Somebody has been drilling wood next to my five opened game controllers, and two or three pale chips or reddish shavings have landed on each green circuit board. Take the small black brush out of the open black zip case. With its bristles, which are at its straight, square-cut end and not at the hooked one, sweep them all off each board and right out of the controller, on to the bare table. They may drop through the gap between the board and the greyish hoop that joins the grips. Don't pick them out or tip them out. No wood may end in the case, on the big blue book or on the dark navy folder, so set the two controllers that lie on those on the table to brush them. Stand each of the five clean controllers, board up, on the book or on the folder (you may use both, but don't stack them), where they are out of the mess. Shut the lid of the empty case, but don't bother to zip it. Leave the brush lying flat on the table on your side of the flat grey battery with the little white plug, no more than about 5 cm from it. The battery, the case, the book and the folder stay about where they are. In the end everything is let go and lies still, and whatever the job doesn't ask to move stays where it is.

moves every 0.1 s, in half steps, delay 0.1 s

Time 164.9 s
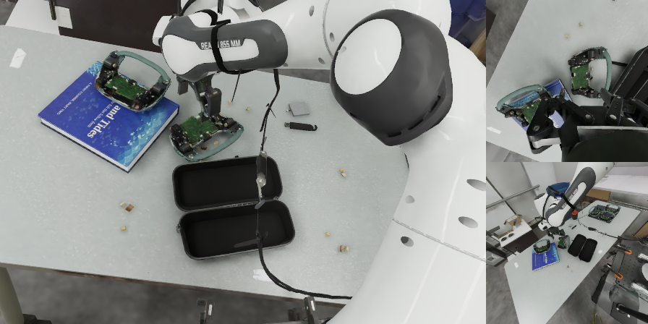C555 R510700415502600496557496418081e561577325

R507508496501492501500
R510508496501490501500
R510506496500490500500
R506506497500494500500
hold
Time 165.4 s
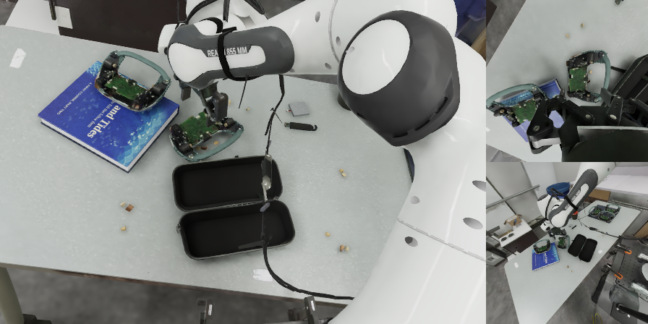C555 R513702413503600496565496424081e563577325

hold
hold
hold
hold
hold
hold
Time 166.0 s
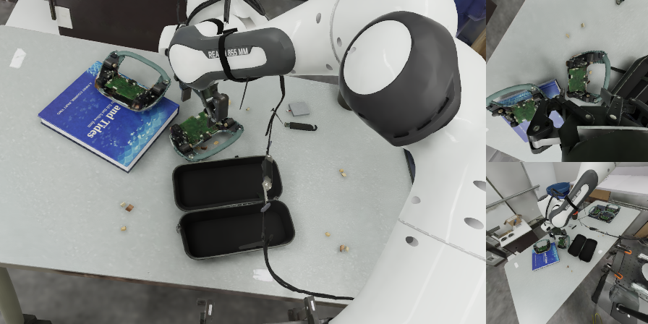C555 R513703413503600497565496424081e563578326

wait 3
R509522508499498499500
R520544516497498497500
R519562518
R509556514497500497500
R502540507
R503520508
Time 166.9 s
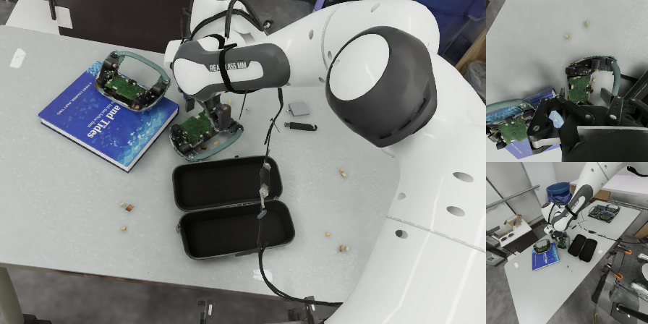C555 R516714415504600494566493425081e563586329

R503518506
R502520504
R499524501
R500520503
R502514504
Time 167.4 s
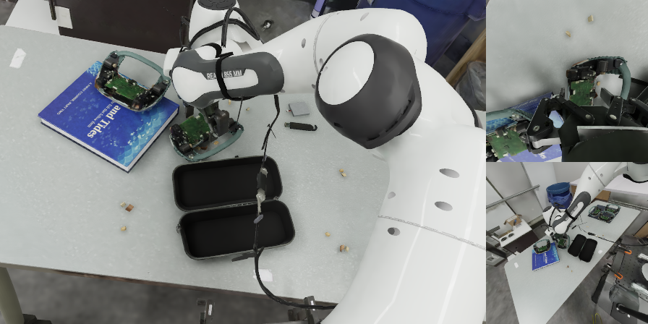C555 R516720415504600494566493425081e562590330

R502512504
R500514503
R500512503
R500508503
R500504503
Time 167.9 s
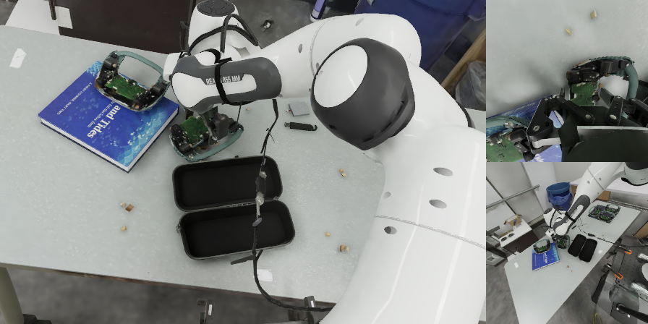C555 R516723415504600494566493425081e562592331

R500502503501500499460
R500500503500500500460
R501500501499500499460
R501500501499500499460
R500500503500500500460
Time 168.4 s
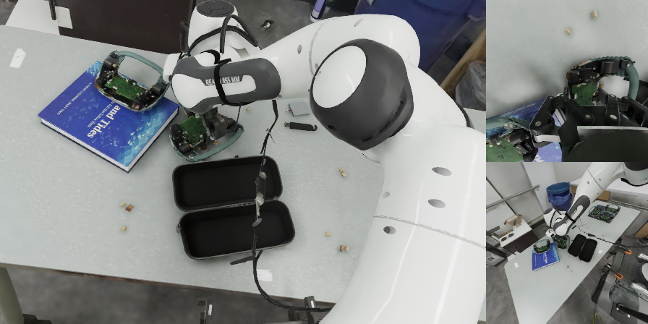C555 R516723416504600494566493425068e562593331

R500500503500500500460
hold
hold
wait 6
R500478500
R500454500
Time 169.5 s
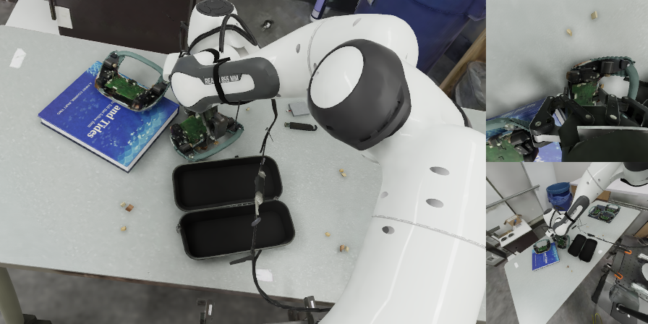C555 R516723416505600494566493425068e561592331

R500432497
R500430492
R500438492
R501440493
R493434493500506500490
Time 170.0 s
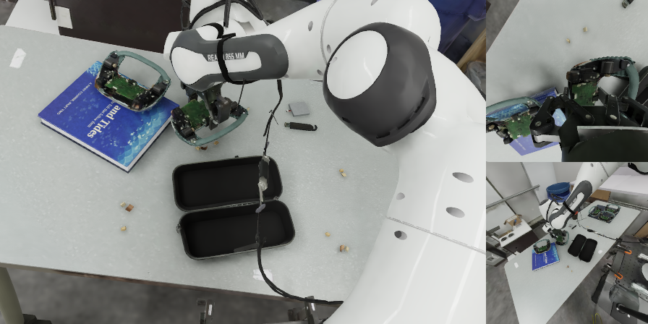C555 R516708416505600494565493425068e562583328

R481432491500510500490
R456452486500524500490
R442474483500534500490
R435494485499536499490
R437498487499538499490
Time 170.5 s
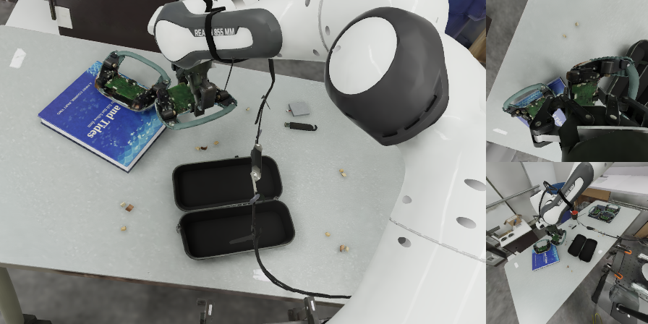C555 R508696415503600494552493415068e559576325

R439498492500538500490
R436500489500538500490
R436500489500538500490
R436500489501538499490
R438498490501538499490
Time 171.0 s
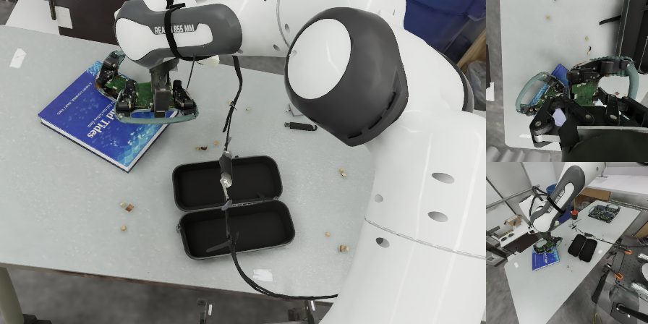C555 R489696411501600492515492401068e549577326

R436500489500538500490
R436498492500538500490
R436500492500538500490
R436502489500538500490
R438502490500538500490
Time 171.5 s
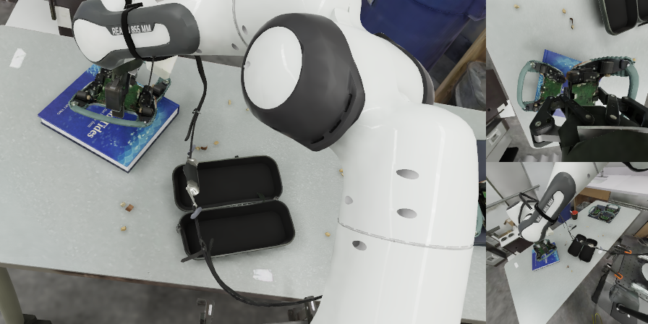C555 R472696408498600492479492403068e539579326

R442518492501536499490
R445534491501532499490
R466530495500520500490
R490532502500508500490
R506532506
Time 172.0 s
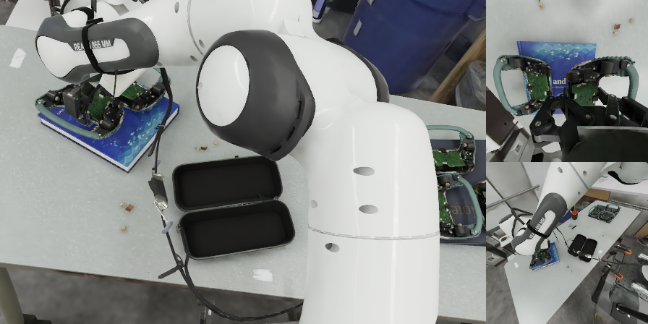C555 R459702406497600493455493411068e530584327

R499542499
R494528500
R497516503
R503512503
R503520500
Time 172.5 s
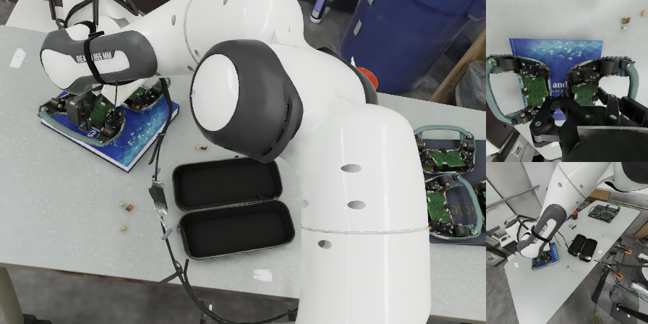C555 R459709406497600493454493412068e529589328

R499518501
R499512501
R500512500
R501514501
R500514503
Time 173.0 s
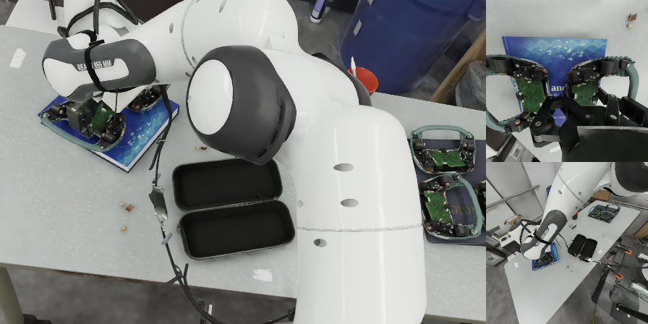C555 R459714406497600493454492411068e529591329

R499506501
hold
hold
hold
R500502500500502500514
R500502500500502500514
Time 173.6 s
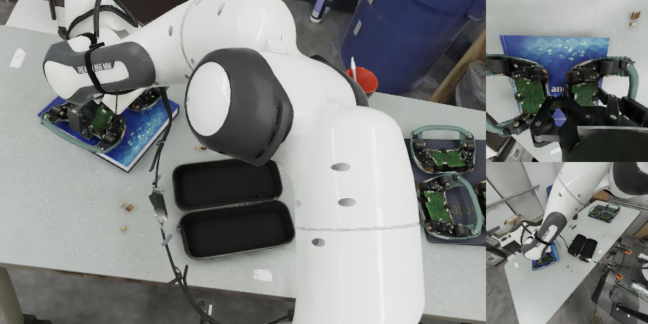C555 R459715406497600493454493412068e529592329

R500502500500500500514
R500500500500500500508
hold
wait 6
R501470499
R501442499
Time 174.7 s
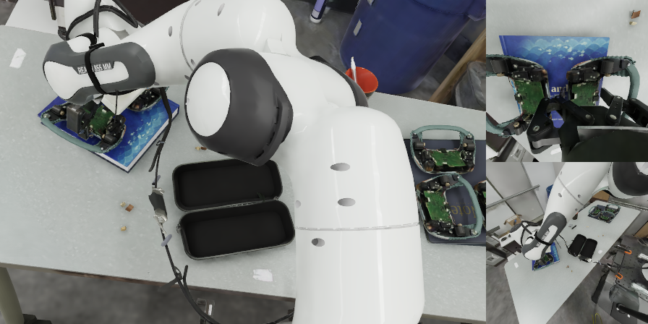C555 R459714406497600493453493412081e529591329

R511406497499502499490
R517394494498506496490
R539426491496514490460
R558460486491520486460
R554490490493518487460
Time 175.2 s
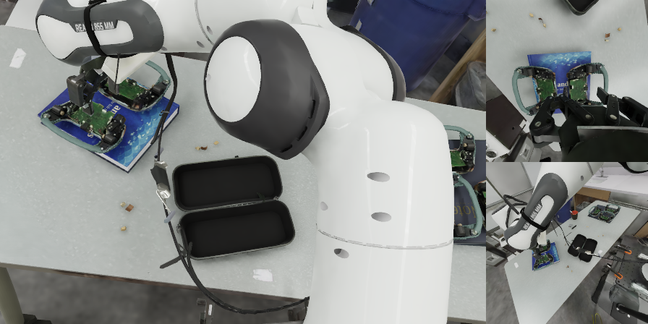C555 R465693405502600491446493416064e532578325

R555492494494520489460
R561490489491524486460
R552494489493518487463
R551502493491518489469
R558506489490524488479
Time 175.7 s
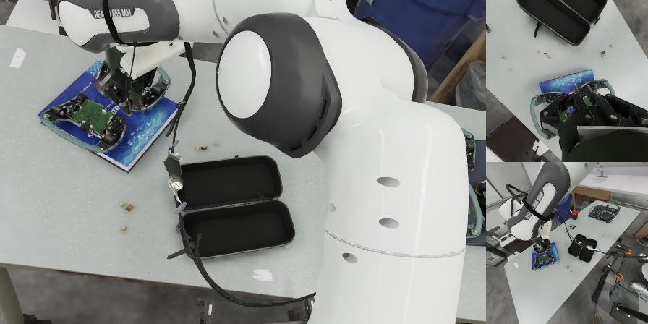C555 R480691402510598482431494428016e535575324

R552504494491518489488
R551504496491518492500
R555506489488522489500
R551506493490518490500
R548510496490518490500
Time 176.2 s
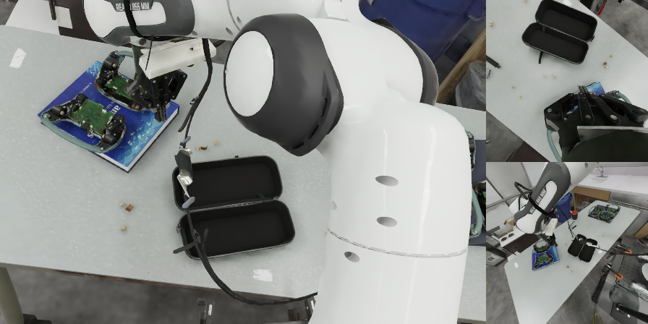C555 R495692399516594470418496443000e537576324

R554512490488522489500
R549510495488518492500
R549516497489518495500
R548518493487520493500
R548522493487520493500
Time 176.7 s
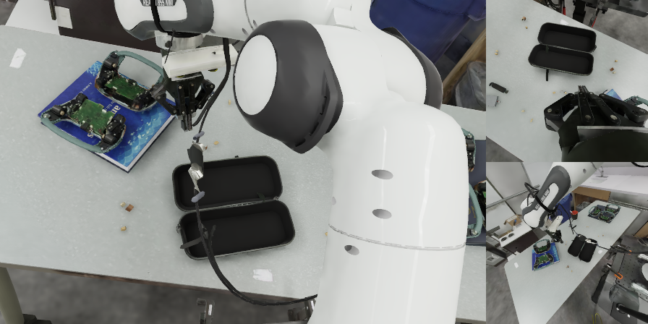C555 R509695396517589458408498460000e540580327

R527512501494510497500
R516508501497506497500
R517508497496508496500
R525514497493510496500
R521514501496508499500
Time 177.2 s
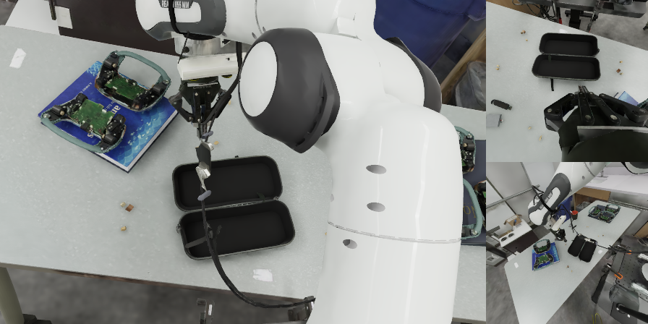C555 R517699395515585450405499470000e542584329

R513508501496506499500
R511504500
R513508501497504497500
R513510501497506497500
R511508500496506499500
